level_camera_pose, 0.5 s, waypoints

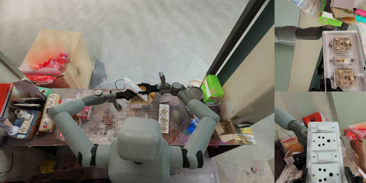R 13 991 604, -100 -4 -2, -3 27 96, 70. L -12 990 561, 100 -7 6, -4 30 95, 2. Camera 1182, 0 86 51, 100 0 0
R503748401400496498497527596070 L497748390600493506496530595002

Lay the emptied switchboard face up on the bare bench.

R503747401400495497496526596040 L497747390600493507496530595000
